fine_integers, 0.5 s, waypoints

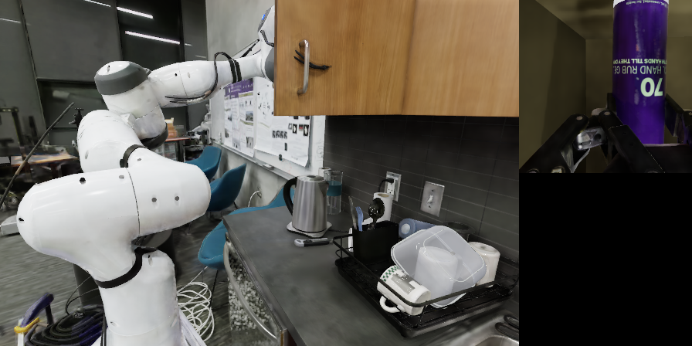R 680 -38 645, 83 -47 -30, 49 87 -1, 46. Camera -98 -408 519, 65 72 -24, 74 -67 -1
68003,-3838,64506,4712,18313,-3635,4637

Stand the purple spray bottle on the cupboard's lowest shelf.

75179,-7285,64266,4646,18331,-3484,590
